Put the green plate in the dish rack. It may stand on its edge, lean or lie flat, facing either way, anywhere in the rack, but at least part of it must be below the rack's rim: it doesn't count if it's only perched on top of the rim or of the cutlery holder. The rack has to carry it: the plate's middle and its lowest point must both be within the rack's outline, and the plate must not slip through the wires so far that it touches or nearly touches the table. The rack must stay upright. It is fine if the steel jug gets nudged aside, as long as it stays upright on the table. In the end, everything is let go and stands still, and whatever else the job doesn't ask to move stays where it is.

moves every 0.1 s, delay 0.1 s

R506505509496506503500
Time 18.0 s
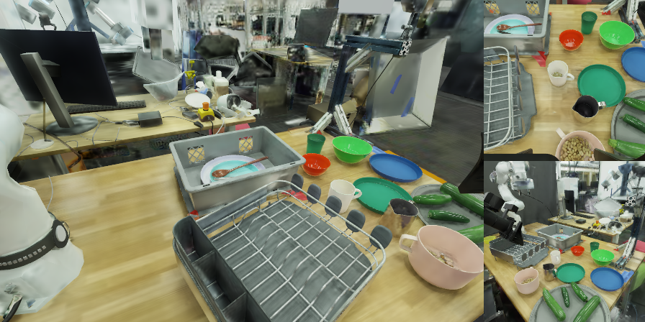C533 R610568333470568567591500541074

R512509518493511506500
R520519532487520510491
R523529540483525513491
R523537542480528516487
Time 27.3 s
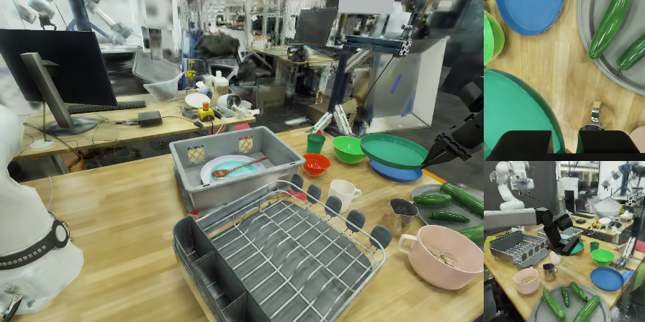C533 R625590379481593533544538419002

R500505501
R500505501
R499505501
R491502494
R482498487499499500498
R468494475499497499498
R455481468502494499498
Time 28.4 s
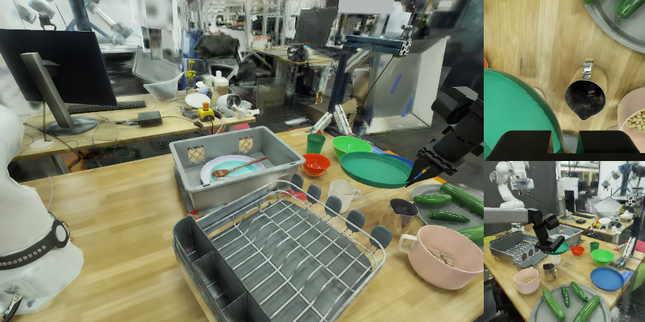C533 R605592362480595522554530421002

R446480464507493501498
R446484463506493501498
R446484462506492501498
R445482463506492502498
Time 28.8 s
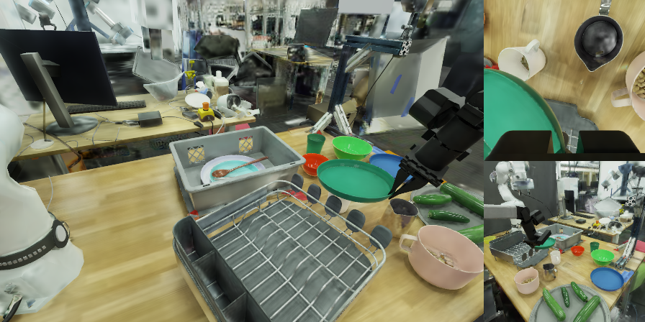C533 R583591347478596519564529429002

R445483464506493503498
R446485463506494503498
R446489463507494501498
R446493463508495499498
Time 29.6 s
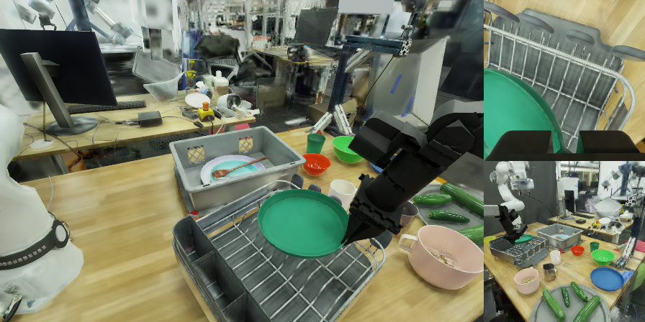C533 R547595317482596522580527447002

R470525495512505494498
R477522502512505496498
R484516507511505498498
R486513509511504499498
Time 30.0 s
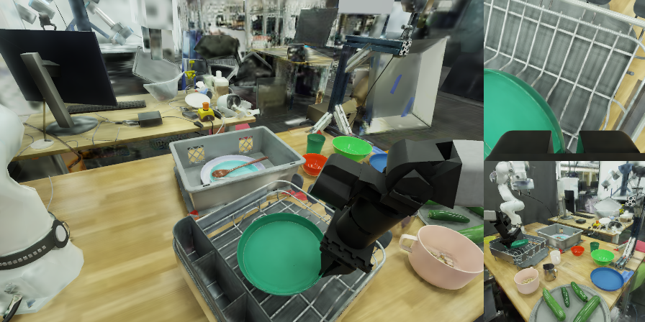C533 R540606312492596528582522447002

R488511508509503500498
R488511505508502500498
R490510503506501500498
R493510503504501500498
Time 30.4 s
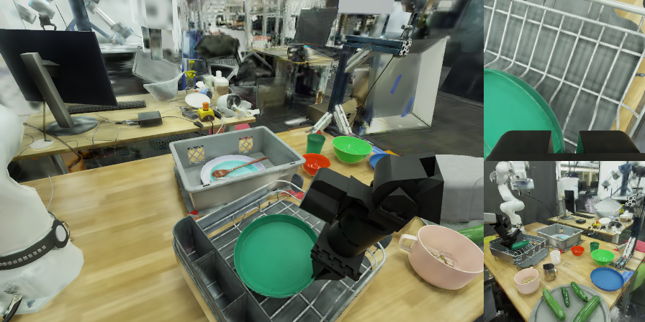C533 R538610313494594533582524448002

R495509503503501501498
R495507503503501501498
R495505503503501501498
R495502503503501501498
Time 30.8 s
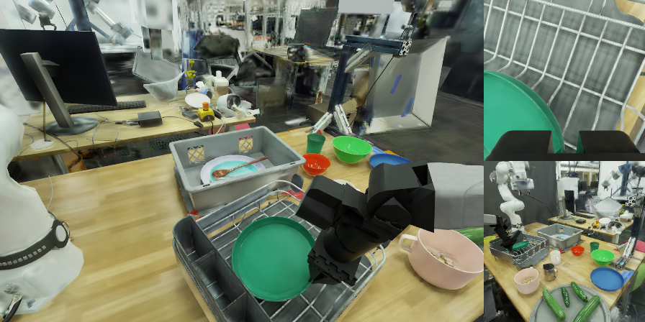C533 R538612313494594534582524447002

R496502503
R497501503
R497501502
R497501502
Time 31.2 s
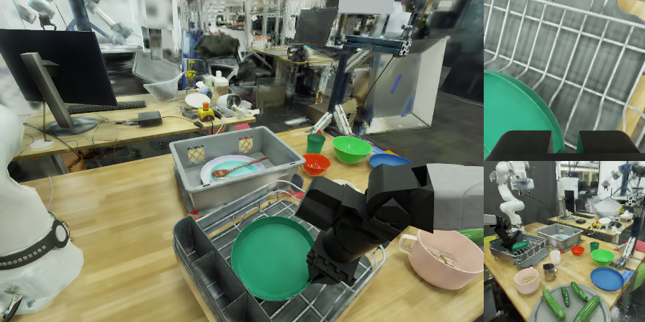C533 R537612313494594535581525447002

R497501502
R498501501
hold
hold
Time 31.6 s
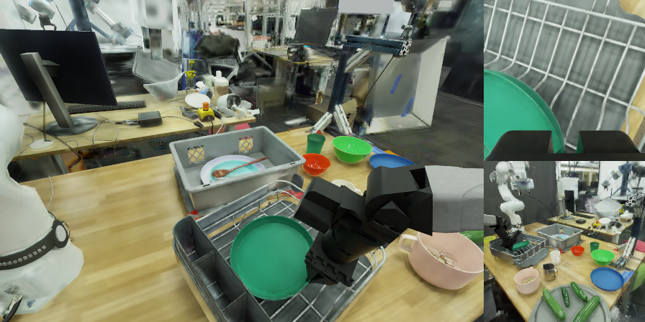C533 R537612314494593536581526447002

hold
hold
R500500500500500500534
R500499500500500500534
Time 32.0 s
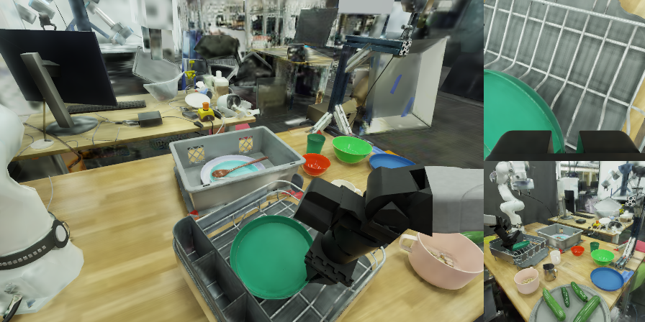C533 R536612314494593537581526447008

R501493497500500500528
R502487494499500499507
R503472490499499499536
R505457486499499500538
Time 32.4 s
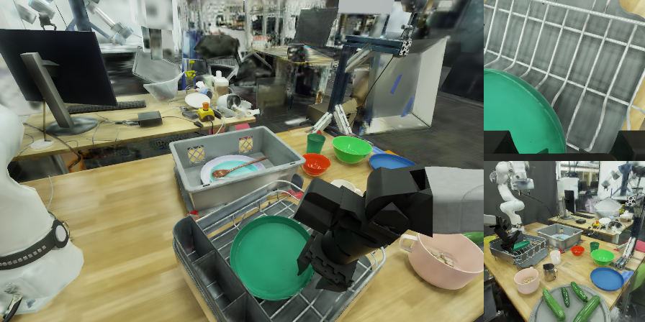C533 R537612313495593536581525447049

R504444486500500501525
R505436486
R507438489
R508444491
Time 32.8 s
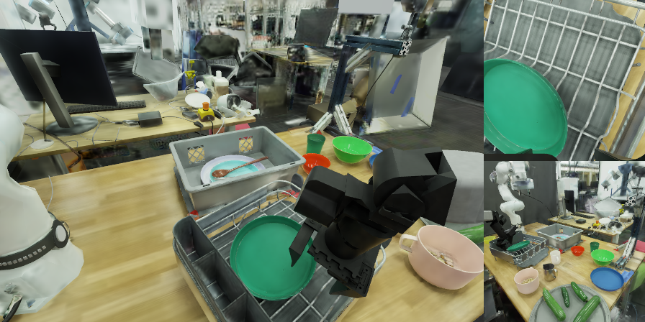C533 R535602310495593536581525448074

R512462493
R513474495
R511481496
R507481497
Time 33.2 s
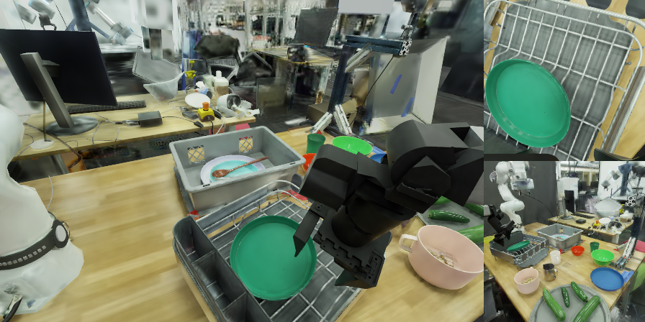C533 R536595308496593536581524447074

R505481498
R504480499
R502480499501500503500
R501482500501500503500
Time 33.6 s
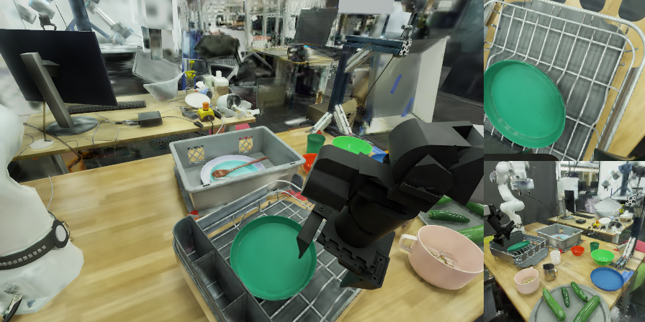C533 R538593308497593535582523447074

R499488500
R500497500
R501504500
R501506500
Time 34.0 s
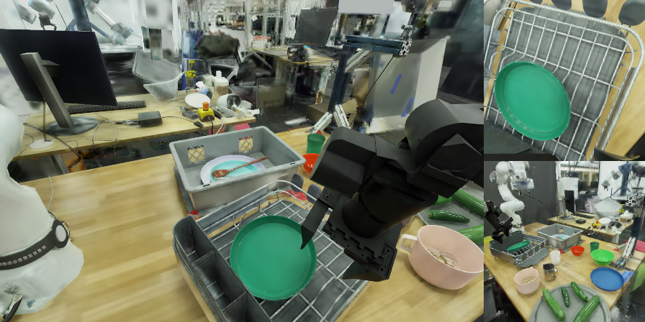C533 R537588308494593537581526447074

R500506500
R500506500
R500506500
R500506500
R500505500
R500505500
R500505500
R500505500
R500505500
R500505500
R500505500
R500505500
R500504500
R500502500
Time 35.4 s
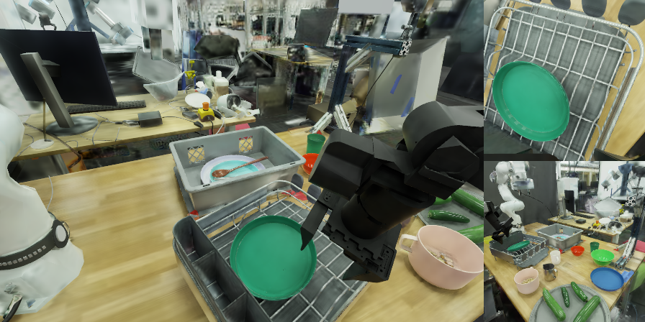C533 R537589308494593536581526447074

hold
hold
hold
hold
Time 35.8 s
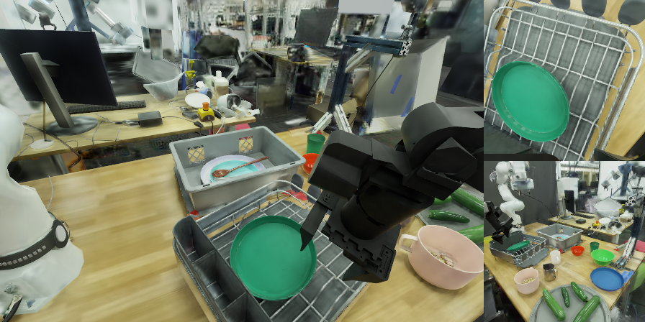C533 R537589308494593536581526447074

done
